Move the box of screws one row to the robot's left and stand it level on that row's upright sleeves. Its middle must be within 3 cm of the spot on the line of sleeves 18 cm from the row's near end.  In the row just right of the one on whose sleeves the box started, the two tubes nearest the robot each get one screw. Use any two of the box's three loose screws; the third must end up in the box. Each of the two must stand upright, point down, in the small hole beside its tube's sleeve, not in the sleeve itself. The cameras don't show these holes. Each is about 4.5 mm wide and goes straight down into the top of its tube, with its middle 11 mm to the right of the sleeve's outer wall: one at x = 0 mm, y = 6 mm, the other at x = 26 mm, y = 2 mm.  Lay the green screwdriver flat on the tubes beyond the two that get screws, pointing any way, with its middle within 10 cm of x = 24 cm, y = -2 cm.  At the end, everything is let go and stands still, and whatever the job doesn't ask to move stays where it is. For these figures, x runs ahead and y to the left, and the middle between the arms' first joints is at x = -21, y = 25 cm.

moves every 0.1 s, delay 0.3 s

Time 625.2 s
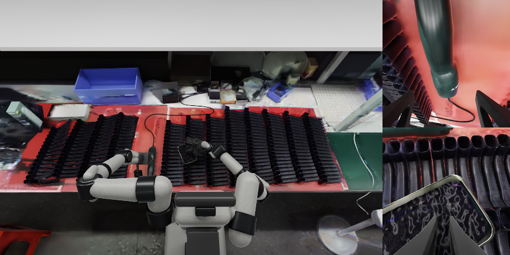C560 R489803381426567510512499599014e579758306 L428802365521593531402519509067e404693296

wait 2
R495500500499504500500
R491500500499507499500
R490501498499507499500
R490501498500505500500
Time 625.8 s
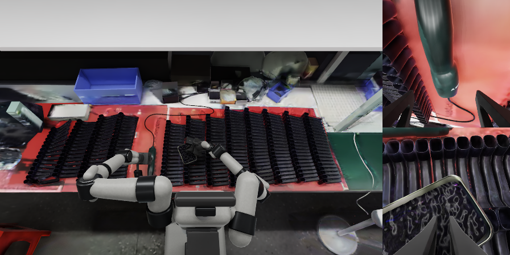C560 R489803382427567512515499599014e578759306 L428802365521593531402519509067e404693296

R495504499499503499500
R498506498
R500503499
R502503500
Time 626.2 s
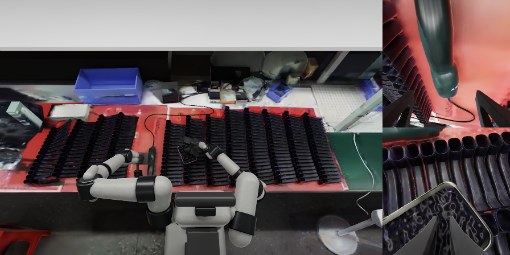C560 R486804382429568517522499598014e576760306 L428802365521593531402519509067e404693296

hold
R501502500
R501502499
hold
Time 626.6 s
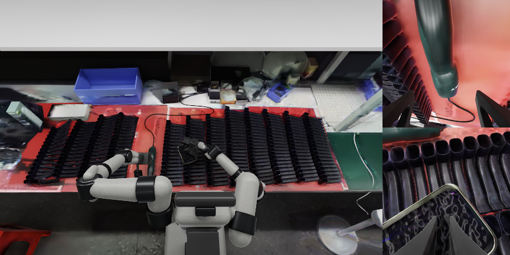C560 R486804382429569517522499598014e575760306 L428802365521593531402519509067e404693296

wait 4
R501501499500500499500
R501502498
R500503498499500499500
R500504498
R500503499499500498500
R500504499
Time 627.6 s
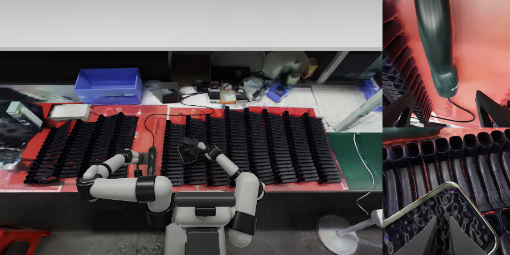C560 R486805382429569517522499597014e575761306 L428802365521593531402519509067e404693296

R500504499
R500503500
R500500500
hold
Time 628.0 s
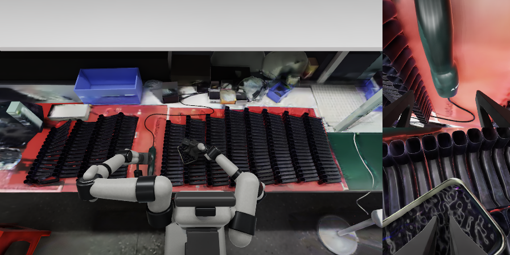C560 R486806381431570516522500597014e575761306 L428802365521593531402519509067e404693296

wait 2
R500500500500500500495
R500501499500500500495
R500500500500500500495
R499500500500500500495
R500500500500500500495
hold
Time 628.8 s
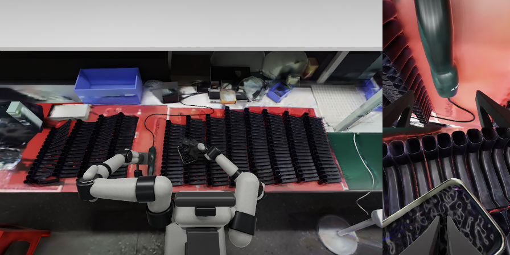C560 R486806381431570516523500597006e575761306 L428802365521593531402519509067e404693296

hold
hold
R500500500500500500506
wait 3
R503487499501498499500
R505474497502497498500
R515474492506491494500
R524482486509485491500
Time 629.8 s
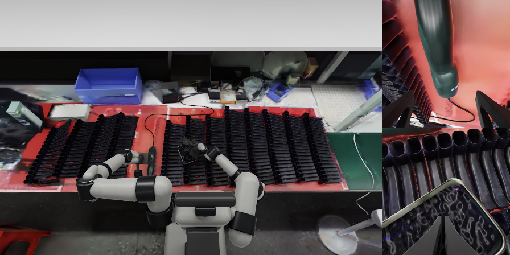C560 R486806381431571516523500597004e577759306 L428802365521593531402519509067e404693296

R536497479511480486500
R541502477513477484500
R543502477514476483500
R544502478514477483500
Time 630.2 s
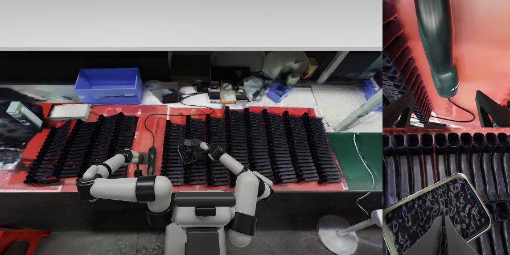C560 R493799377436576514509489599004e584752307 L428802365521593531402519509067e404693296

R544502477514477483500
R544502477513477483500
R544502477513477483500
R544501477514477483500
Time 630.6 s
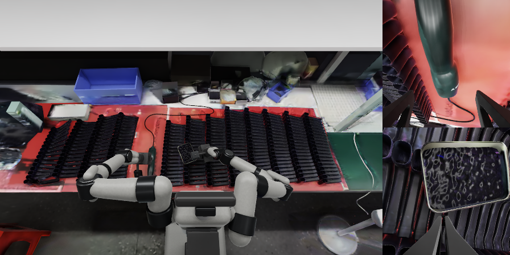C560 R511800367453587513468469589004e599735303 L428802365521593531402519509067e404693296

R543501477514477483500
R542501478514478483500
R542500479514478483500
R541500477513477484500
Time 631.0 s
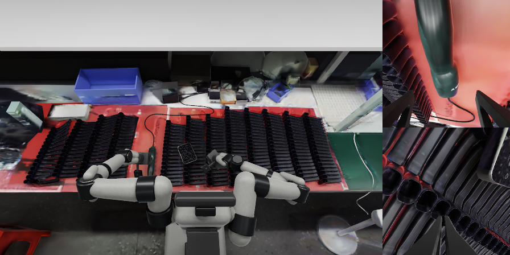C560 R528802357470594519433466566004e607719297 L428802365521593531402519509067e404693296

R542500478513478484500
R542501477514478484500
R541502476513478484500
R540503473512478483500
